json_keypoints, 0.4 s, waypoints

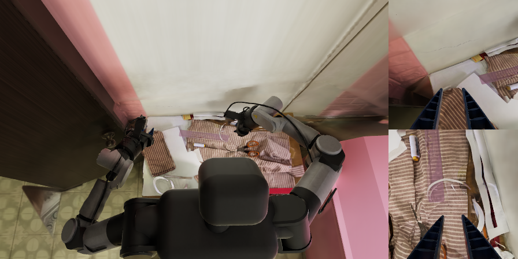R 428 -150 107, 8 31 -95, 97 -23 0, 28. L 404 266 191, 73 -29 -62, -37 -93 0, 29. Camera 10 47 1307, 33 1 -94, -2 -100 -2
{"right": {"points": [418.3, -187.4, 220.9, 404.1, -144.5, 107.2, 451.0, -155.8, 107.3]}, "left": {"points": [317.2, 301.4, 265.4, 395.3, 243.3, 191.0, 413.7, 289.2, 190.9]}}

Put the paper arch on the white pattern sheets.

{"right": {"points": [456.4, -239.8, 199.2, 444.0, -194.5, 86.1, 491.6, -208.5, 86.1]}, "left": {"points": [317.2, 301.4, 265.3, 395.1, 243.1, 190.9, 413.8, 289.5, 190.8]}}
